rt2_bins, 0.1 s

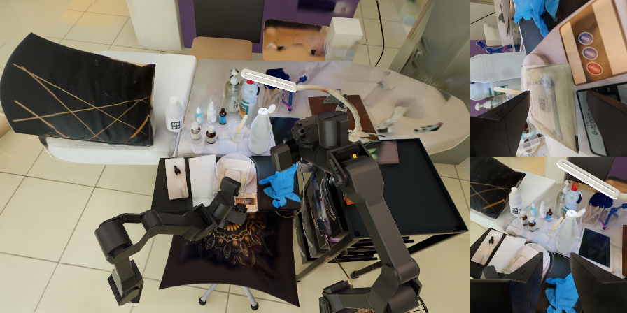R 348 -127 379, 71 41 -56, 50 -86 1, 26. L 332 18 73, 80 -34 -50, -46 19 -87, 54. Camera -129 0 987, 56 2 -83, 8 -100 3

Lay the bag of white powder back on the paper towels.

0 128 128 128 128 128 128 174 129 133 129 127 126 129 80
